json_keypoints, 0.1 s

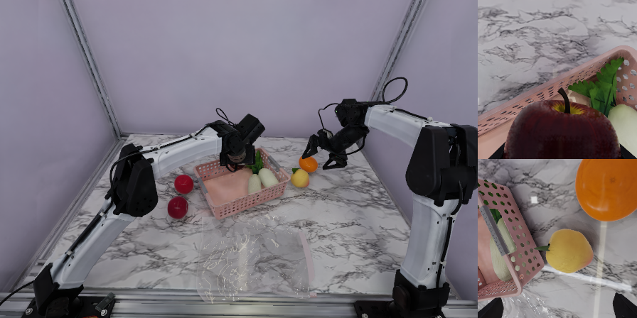R 431 -269 132, 16 47 -87, -3 -88 -48, 92. L 454 -2 115, 64 -6 -77, -1 -100 7, 72. Camera -174 3 648, 76 -1 -65, 1 -100 2
{"right": {"points": [411.2, -325.7, 235.7, 432.6, -220.4, 158.3, 429.0, -318.5, 104.7]}, "left": {"points": [377.9, 5.0, 207.4, 454.2, -47.6, 118.4, 454.8, 43.9, 112.1]}}

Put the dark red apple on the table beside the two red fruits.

{"right": {"points": [412.0, -325.5, 230.0, 432.4, -220.1, 152.2, 428.0, -319.2, 98.5]}, "left": {"points": [372.9, 8.1, 227.4, 451.1, -43.2, 140.5, 451.2, 43.7, 133.0]}}
